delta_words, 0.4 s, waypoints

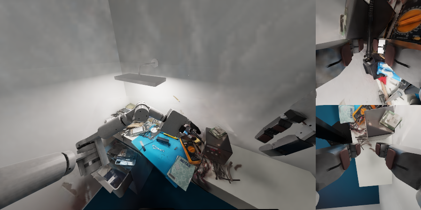R 453 335 244, -20 97 14, 59 0 81, 59. L 280 503 445, 84 55 4, -51 81 -28, 41. Base. Camera 580, 0 50 87, 100 0 0

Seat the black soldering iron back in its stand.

R right 0 close 1 L right 3 down 3 open 1 B500500500
